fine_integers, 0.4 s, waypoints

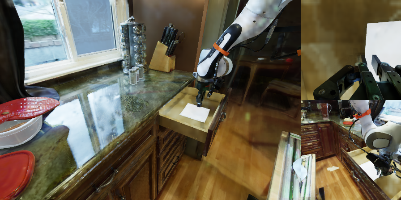R 519 -184 -130, -2 -1 -100, -18 98 -1, 19. Camera 205 604 338, 61 -63 -48, -72 -69 0
51867,-18417,-13002,2771,-31093,146,1865

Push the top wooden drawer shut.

52560,-18915,-12924,2644,-31269,-47,3513
